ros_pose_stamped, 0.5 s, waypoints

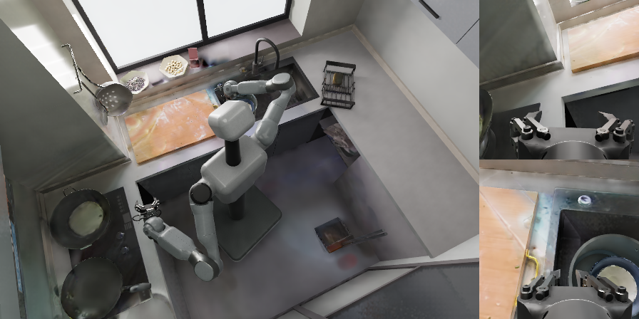R 536 -421 96, 39 -12 -91, -25 -97 2, 27. L 296 437 193, 80 -15 -58, -38 -87 -30, 89. Camera -395 335 1776, 28 -27 -92, -69 -72 0
right_pose: {position: {x: 0.5364, y: -0.4211, z: 0.0956}, orientation: {x: 0.970, y: -0.123, z: 0.206, w: 0.038}}
right_gripper: {position: 0.0271}
left_pose: {position: {x: 0.2958, y: 0.4373, z: 0.1925}, orientation: {x: -0.853, y: 0.247, z: -0.458, w: 0.043}}
left_gripper: {position: 0.0894}

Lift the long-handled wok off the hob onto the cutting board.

right_pose: {position: {x: 0.5375, y: -0.4087, z: 0.1056}, orientation: {x: 0.973, y: -0.084, z: 0.208, w: 0.048}}
right_gripper: {position: 0.0345}
left_pose: {position: {x: 0.2030, y: 0.5928, z: 0.2047}, orientation: {x: -0.865, y: 0.348, z: -0.338, w: 0.126}}
left_gripper: {position: 0.0782}
